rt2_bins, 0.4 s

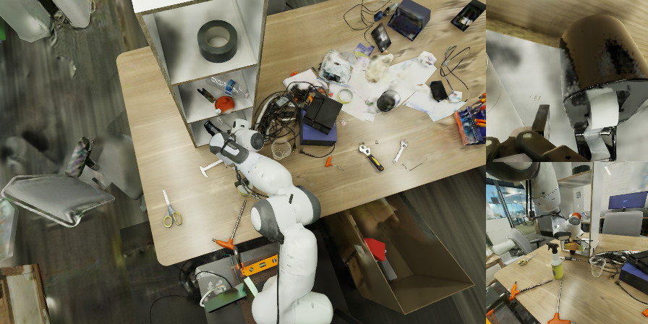R 761 72 79, 47 35 -81, -47 88 11, 80. Camera 239 118 1427, 26 -8 -96, -25 -97 2

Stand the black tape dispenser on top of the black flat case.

0 131 132 114 128 128 128 0
